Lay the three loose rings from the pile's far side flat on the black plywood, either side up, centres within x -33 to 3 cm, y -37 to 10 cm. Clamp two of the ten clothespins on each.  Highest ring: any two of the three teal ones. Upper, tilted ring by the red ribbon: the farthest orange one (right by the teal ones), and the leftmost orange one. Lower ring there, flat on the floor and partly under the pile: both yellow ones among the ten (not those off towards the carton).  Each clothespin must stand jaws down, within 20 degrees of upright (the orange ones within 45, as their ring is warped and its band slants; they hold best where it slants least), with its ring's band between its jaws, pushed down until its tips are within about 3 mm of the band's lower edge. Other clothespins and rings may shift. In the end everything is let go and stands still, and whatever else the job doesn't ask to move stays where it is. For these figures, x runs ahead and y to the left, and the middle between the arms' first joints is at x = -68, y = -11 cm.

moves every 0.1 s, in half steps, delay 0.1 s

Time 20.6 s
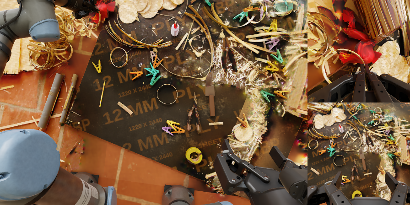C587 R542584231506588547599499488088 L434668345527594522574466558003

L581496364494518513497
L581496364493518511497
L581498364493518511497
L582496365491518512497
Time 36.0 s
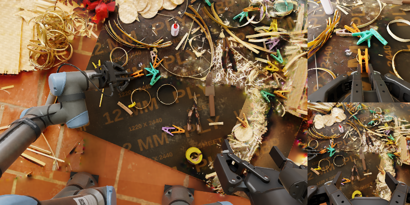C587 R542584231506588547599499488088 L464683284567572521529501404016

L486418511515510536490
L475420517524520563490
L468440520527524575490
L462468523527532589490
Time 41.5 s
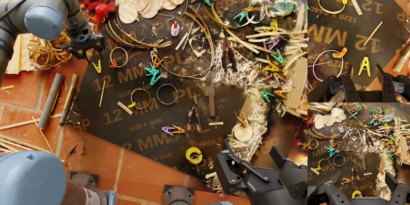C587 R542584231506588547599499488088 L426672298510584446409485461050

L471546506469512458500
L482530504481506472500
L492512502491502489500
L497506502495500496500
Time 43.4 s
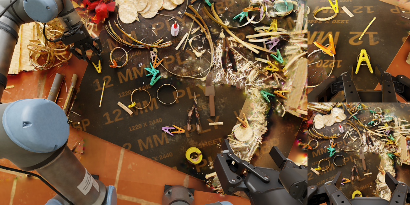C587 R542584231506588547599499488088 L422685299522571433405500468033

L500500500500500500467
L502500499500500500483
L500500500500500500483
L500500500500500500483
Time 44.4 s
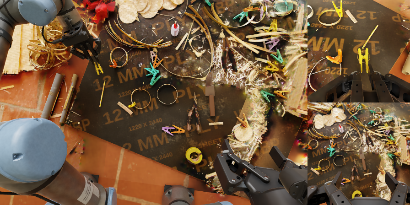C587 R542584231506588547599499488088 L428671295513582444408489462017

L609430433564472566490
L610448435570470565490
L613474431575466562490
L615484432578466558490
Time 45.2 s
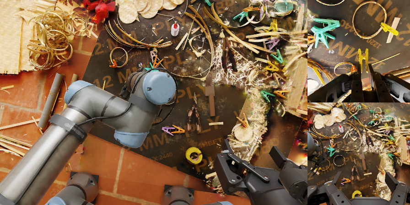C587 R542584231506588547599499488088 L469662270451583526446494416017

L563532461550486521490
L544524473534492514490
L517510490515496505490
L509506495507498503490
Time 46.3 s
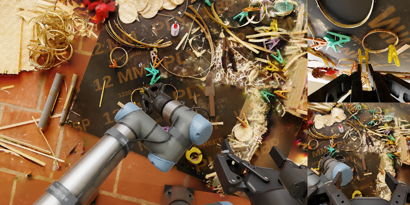C587 R542584231506588547599499488088 L479668265441569542451511414017

L503522498501506497490
L504524500
L502522499
L502516499
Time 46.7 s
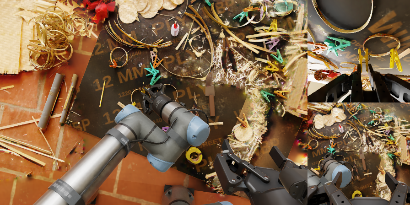C587 R542584231506588547599499488088 L479671265443570544449512415017

L500512500
L500510500500500500514
L500508500500500500508
L500506500498500501508
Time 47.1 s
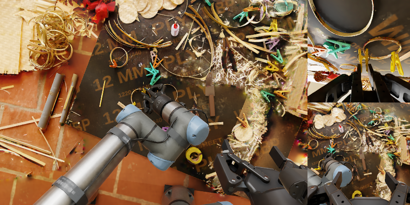C587 R542584231506588547599499488088 L479673265443570544449512415023

L500508500
L500510500498500501505
L500510500499500498506
L500508500499500498506
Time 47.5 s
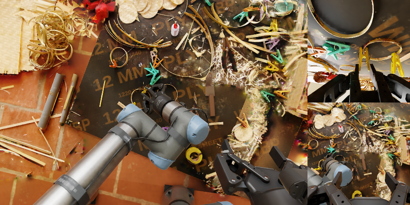C587 R542584231506588547599499488088 L480674265443570543449511415031

L500508500
L502506499500500500519
L502506499500500500519
L499502498500500500518
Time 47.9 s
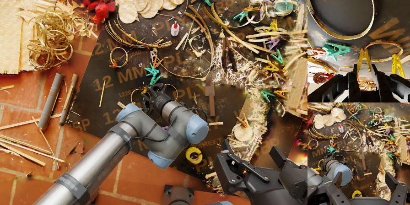C587 R542584231506588547599499488088 L480675265443570543449511415044

L499502498500500500505
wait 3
L502486499499500498500
L504472500496500498500
L506458510482504485500
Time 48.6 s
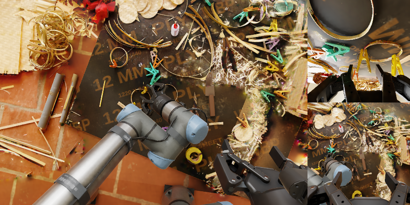C587 R542584231506588547599499488088 L480673265444571543449511415050

L509456523469508472500
L508470544449514451500
L508488556438516442500
L505498570432520431500
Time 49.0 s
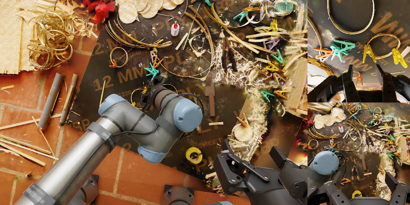C587 R542584231506588547599499488088 L481668271467592523444501417050

L507498569434522428500
L506506571436522422500
L507516569437522421500
L505532565445520426500
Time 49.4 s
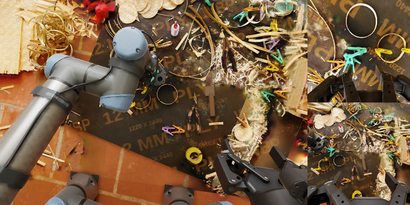C587 R542584231506588547599499488088 L483668282508599489434497425050

L503542559453518430500
L502540541468512452500
L502530529479508466500
L502514511492502486500
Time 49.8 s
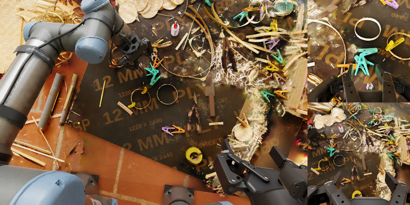C587 R542584231506588547599499488088 L483675291542582461427505432050

L499506506496500493500
hold
hold
hold
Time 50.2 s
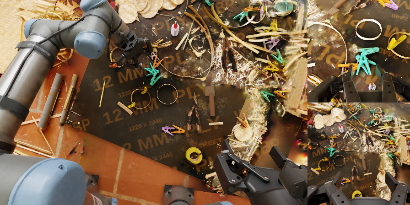C587 R542584231506588547599499488088 L483676292545579458427506432050

hold
L499506503501500502500
L499514503
L499524503504500502500
L502532499
L502530499
L502526499
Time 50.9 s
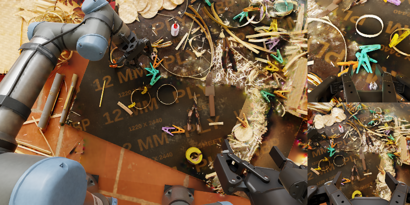C587 R542584231506588547599499488088 L483681293545580460427507432050

L502516499
L502512499
L499504498498500501460
L499502498500500500460
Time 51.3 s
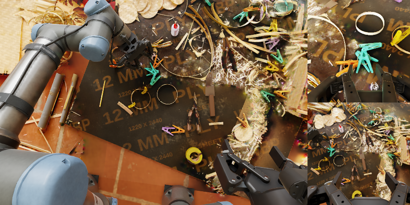C587 R542584231506588547599499488088 L484682293544580460427507432049

L499502498500500500460
L500502500500500500467
L501500502500500500483
L500500500500500500484
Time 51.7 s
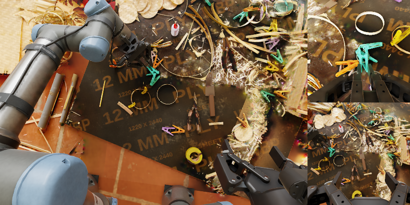C587 R542584231506588547599499488088 L484682293544580460427507432016

L500502500500500500484
hold
hold
hold
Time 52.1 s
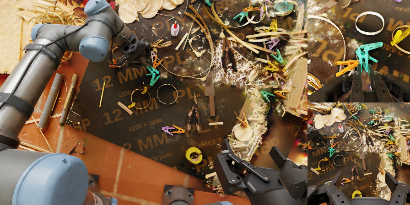C587 R542584231506588547599499488088 L484682293544580460427507432016

L495498508
L492496514
L488494522
L488494522
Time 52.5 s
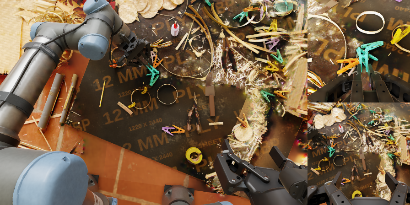C587 R542584231506588547599499488088 L483682295545580460427507432016

L494478513502500503490
L501464502505500504490
L519440481521502515490
L532428468538502524490
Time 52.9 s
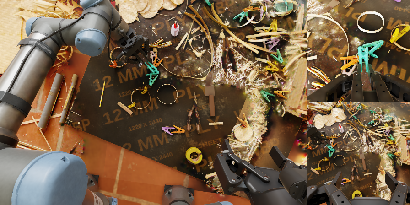C587 R542584231506588547599499488088 L482677296542583463426507433016

L555442448560504541490
L565466437575504550490
L575488428583506559490
L575492428584506561490
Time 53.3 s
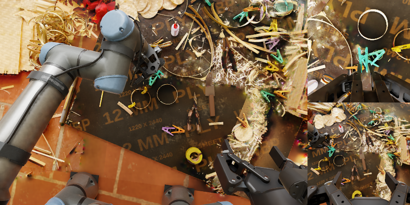C587 R542584231506588547599499488088 L493669286514599503421512439016

L575496428583506562490
L576496425584506564490
L570494431576504559490
L566496436569502556490
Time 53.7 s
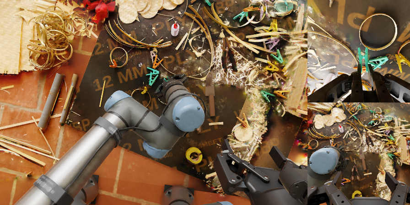C587 R542584231506588547599499488088 L505668274481587546416510447016

L547496455549502538490
L534498467533502527490
L512498488513500511490
L506500494506500506490
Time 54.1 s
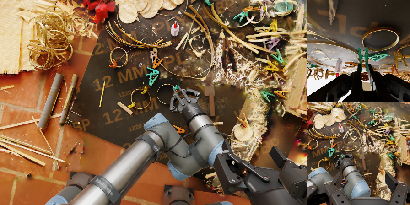C587 R542584231506588547599499488088 L513668266464563569413505451016

hold
hold
hold
L500504500
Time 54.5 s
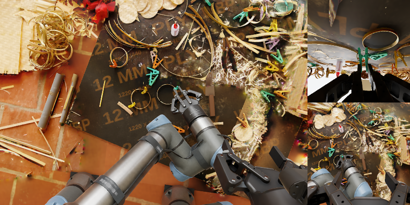C587 R542584231506588547599499488088 L514668266463561570413504451016

L500508500
L500516500499500503490
L500520500
L501522502
L501518502
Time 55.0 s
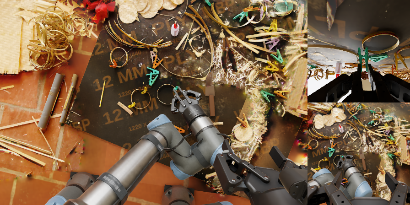C587 R542584231506588547599499488088 L514671266463561570413503451016

L501514502
L500510500
L500508500500500500514
L500504500500500500509
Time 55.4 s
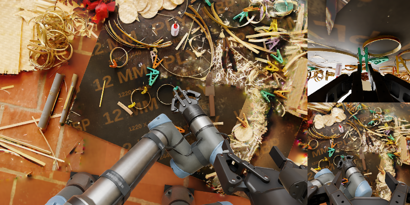C587 R542584231506588547599499488088 L514673266463561570413503451016

L500506500500500500509
L500506500
L500508500500500500505
L499508498498500501506
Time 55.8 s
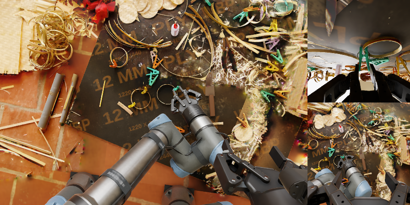C587 R542584231506588547599499488088 L514674267463561570413503451025

L499508498498500501506
L500508500
L500506500500500500519
L500504500500500500519
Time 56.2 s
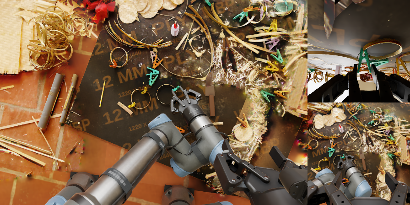C587 R542584231506588547599499488088 L514675266462561570413502451032

L500502500500500500518
L500500500500500500505
hold
hold
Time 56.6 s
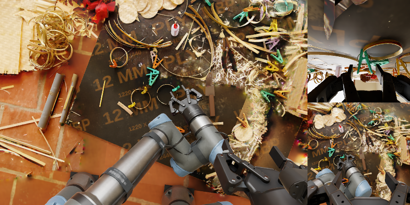C587 R542584231506588547599499488088 L514676266462561570413503451050

hold
L501482497501500497500
L500464496500500496500
L488444500493496476500
L478436506485492460500
L459454525474484434500
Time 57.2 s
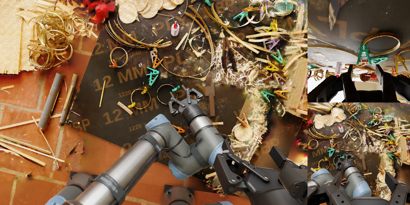C587 R542584231506588547599499488088 L512667267469568566415511449050

L451478535467480419500
L439498547456472410500
L439498547453470409500
L438502548447468413500
